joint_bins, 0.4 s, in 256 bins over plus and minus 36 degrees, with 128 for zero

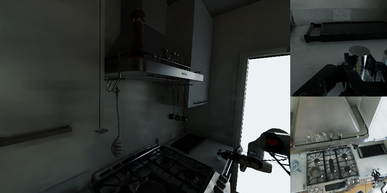R joints -57 38 6 -102 104 115 37, 608 -457 72, 97 18 -14, 18 -98 -1, 32. Camera -15 687 691, 89 -46 -8, -45 -89 3

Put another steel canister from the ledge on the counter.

129 134 127 131 130 126 124 0
